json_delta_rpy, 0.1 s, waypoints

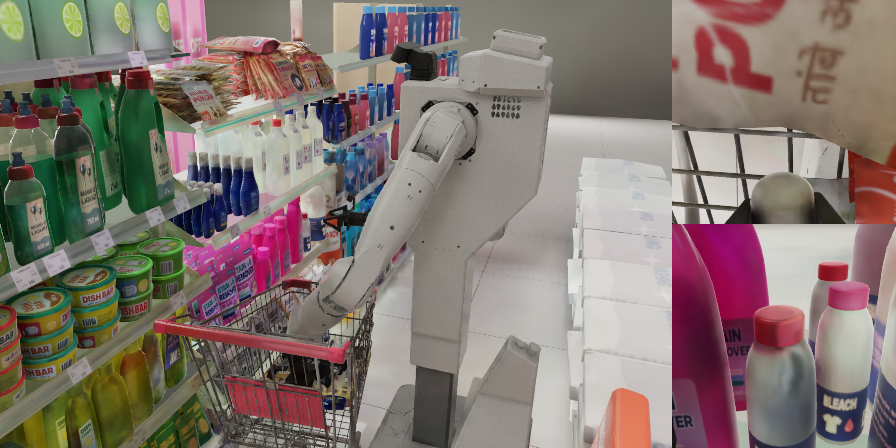R 548 -362 -479, 98 18 0, 18 -98 -1, 89. L 336 317 -815, -16 0 -99, 9 -100 -2, 23. Camera -331 1674 301, 36 -87 -34, -92 -38 0

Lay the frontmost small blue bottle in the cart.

{"right": {"position": {"x": 1.8, "y": -0.3, "z": 0.0}, "rotation": {"roll": -0.6, "pitch": 0.9, "yaw": -0.2}}, "left": {"position": {"x": 5.2, "y": 1.2, "z": -1.3}, "rotation": {"roll": 0.2, "pitch": -0.1, "yaw": 1.1}, "grip": 0.00}}
